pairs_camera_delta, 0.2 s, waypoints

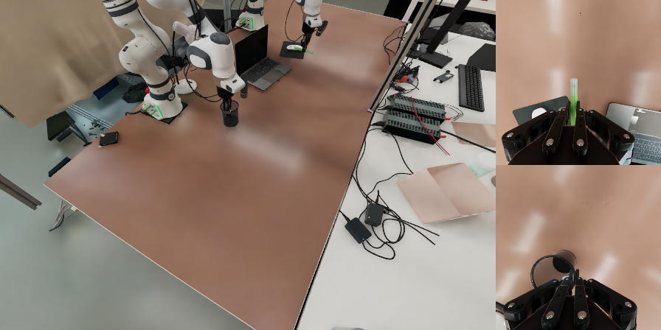R -90 -243 1072, 3 56 83, 2 83 -56, 7. L 362 -738 1456, 2 55 83, -49 73 -47, 14. Camera 878, -2 -56 -83

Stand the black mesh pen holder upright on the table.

R: position x=-7 y=-13 z=-14 rotation rx=+0.2 ry=-0.3 rz=+0.2 grip=-7 | L: position x=+0 y=+0 z=-1 rotation rx=-0.2 ry=+0.1 rz=-0.1 grip=-14
